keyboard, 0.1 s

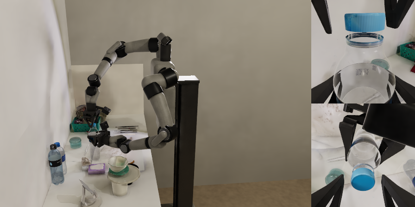R -362 705 1589, -1 100 2, -20 2 -98, 51. L -369 779 1594, -87 -5 49, 49 0 87, 57. Base. Camera 935, 0 34 94, 100 0 0

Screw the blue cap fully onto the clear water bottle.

L> x33
